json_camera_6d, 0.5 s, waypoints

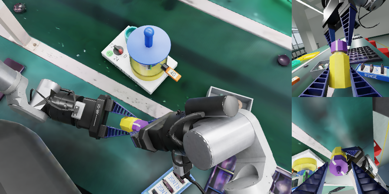R -11 82 693, -46 12 88, -78 42 -46, 55. L -40 76 738, 94 21 -28, -25 96 -10, 42. Camera 869, 0 -32 -95
{"right": {"position": [-0.011, 0.082, 0.693], "rotation": [0.422, 0.901, 0.101, -0.783, 0.419, -0.459], "gripper": 0.055}, "left": {"position": [-0.040, 0.076, 0.738], "rotation": [-0.247, -0.158, -0.956, -0.249, 0.964, -0.096], "gripper": 0.042}}

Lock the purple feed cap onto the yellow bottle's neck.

{"right": {"position": [0.004, 0.080, 0.667], "rotation": [0.424, 0.900, 0.097, -0.786, 0.419, -0.454], "gripper": 0.056}, "left": {"position": [-0.040, 0.072, 0.737], "rotation": [-0.238, -0.171, -0.956, -0.227, 0.967, -0.116], "gripper": 0.030}}
